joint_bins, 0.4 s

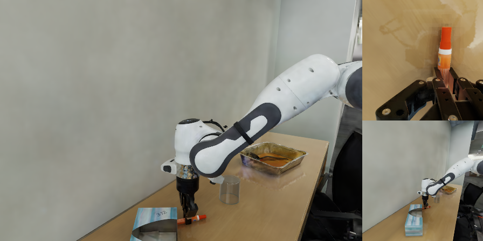R joints 18 45 -3 -89 3 133 -38, 679 192 15, 0 0 -100, -78 63 0, 16. Camera 309 771 518, 55 -80 -23, -82 -57 0

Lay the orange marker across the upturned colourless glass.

124 109 127 118 127 119 124 1
